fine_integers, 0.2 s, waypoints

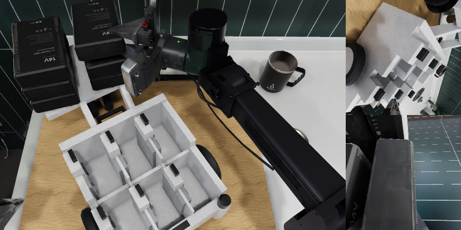R 426 53 339, 36 93 -8, 10 5 99, 37. L 133 203 270, 57 -41 -71, 74 -10 66, 0. Camera 7 -26 753, 51 -5 -86, -3 -100 4
42605,5336,33913,4772,21223,19793,3731,13315,20314,26998,18853,14456,2863,0

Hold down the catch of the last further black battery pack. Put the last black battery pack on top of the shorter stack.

42634,5421,32520,5004,21806,19489,5790,13301,20309,26994,18867,14454,2877,0
